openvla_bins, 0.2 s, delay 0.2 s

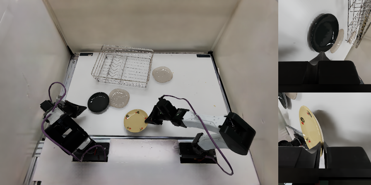R 50 168 919, -61 10 79, 73 45 51, 5. L -344 94 949, 31 -28 91, 40 -83 -39, 0. Camera 943, -1 -51 -86

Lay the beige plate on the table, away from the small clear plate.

122 137 136 128 128 126 0 128 128 128 128 128 128 0
